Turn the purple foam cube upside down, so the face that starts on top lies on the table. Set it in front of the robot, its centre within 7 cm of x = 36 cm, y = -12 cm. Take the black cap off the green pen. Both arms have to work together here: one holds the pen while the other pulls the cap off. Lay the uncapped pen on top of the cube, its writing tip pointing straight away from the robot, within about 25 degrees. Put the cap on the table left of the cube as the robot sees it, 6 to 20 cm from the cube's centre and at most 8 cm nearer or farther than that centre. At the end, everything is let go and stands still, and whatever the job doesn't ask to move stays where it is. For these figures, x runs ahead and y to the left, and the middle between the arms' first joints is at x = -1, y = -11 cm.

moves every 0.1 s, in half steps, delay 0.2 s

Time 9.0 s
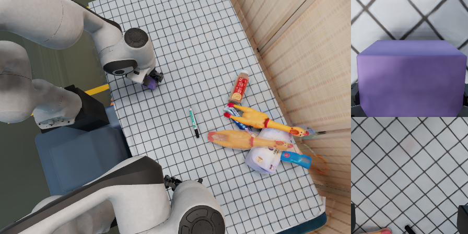C580 R512663226498600504409497542085e403572187 L474723336500600499408500539067e402574312

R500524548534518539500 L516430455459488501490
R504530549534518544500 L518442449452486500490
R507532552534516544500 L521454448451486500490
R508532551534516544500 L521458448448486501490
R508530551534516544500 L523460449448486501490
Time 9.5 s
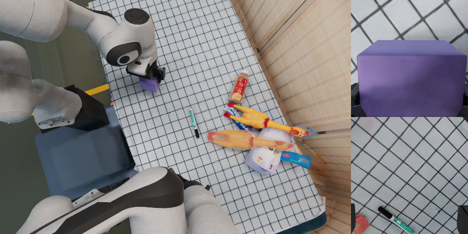C580 R508665233481594528418469548085e409570186 L478711328502597474404509526066e395572310

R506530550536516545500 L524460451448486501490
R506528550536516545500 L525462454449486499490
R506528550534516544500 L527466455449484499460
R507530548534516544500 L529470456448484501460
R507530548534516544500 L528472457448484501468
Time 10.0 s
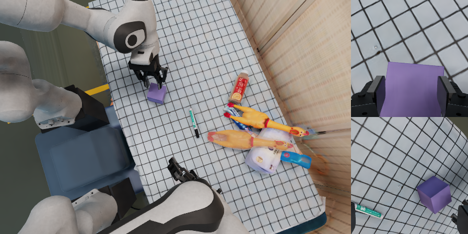C580 R507669241466579550433442546085e421569187 L481702318506584447402515512039e395572311

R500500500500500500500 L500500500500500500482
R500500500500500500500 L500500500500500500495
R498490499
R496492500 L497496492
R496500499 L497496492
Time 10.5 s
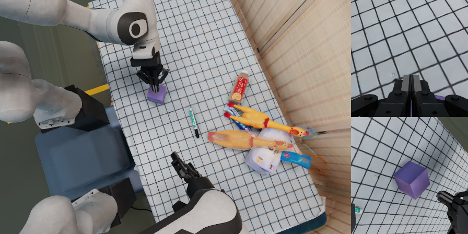C580 R507670246461568562443429541085e429569188 L484698313511575434401516502001e396572313

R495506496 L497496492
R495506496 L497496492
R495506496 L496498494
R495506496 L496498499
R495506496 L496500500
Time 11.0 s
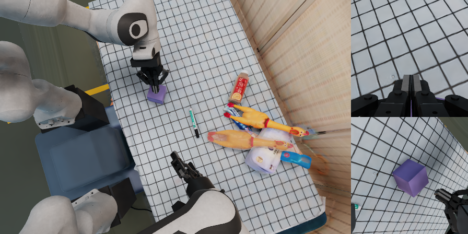C580 R507669246462568562442430541085e427569188 L484698313510575434401516503001e396572312

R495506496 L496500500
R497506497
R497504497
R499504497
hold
